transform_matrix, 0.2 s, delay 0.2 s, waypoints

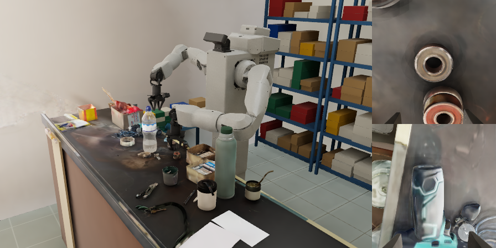R 324 -361 177, 13 20 -97, 96 21 17, 49. L 410 -2 59, -4 -7 -100, -73 68 -2, 45. Camera 1366 1490 844, -53 -77 -34, -82 57 0
right matrix: -0.233 0.964 0.127 0.324 0.958 0.205 0.199 -0.361 0.166 0.169 -0.972 0.177; gripper: 0.049
left matrix: -0.682 -0.730 -0.044 0.410 -0.726 0.683 -0.075 -0.002 0.084 -0.019 -0.996 0.059; gripper: 0.045

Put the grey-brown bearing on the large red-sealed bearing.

right matrix: -0.244 0.962 0.125 0.325 0.955 0.215 0.205 -0.361 0.170 0.169 -0.971 0.177; gripper: 0.050
left matrix: -0.660 -0.747 -0.081 0.398 -0.740 0.665 -0.103 -0.012 0.131 -0.008 -0.991 0.052; gripper: 0.054
